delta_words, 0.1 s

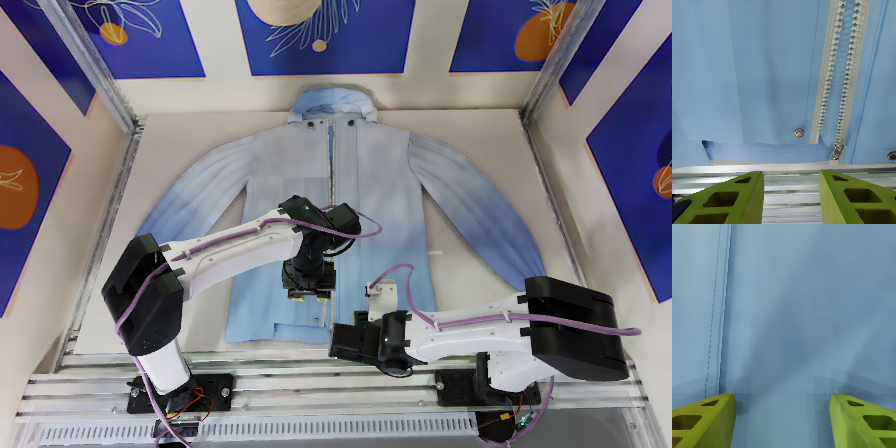R 81 828 258, -1 80 60, 100 0 2, 45. L -57 765 282, -1 99 -13, 100 1 -2, 25. Camera 857, -1 86 51, 100 1 0

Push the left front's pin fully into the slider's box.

R right 6 down 6 near 1 cw 2 close 11 L down 2 tipaway 0 close 1
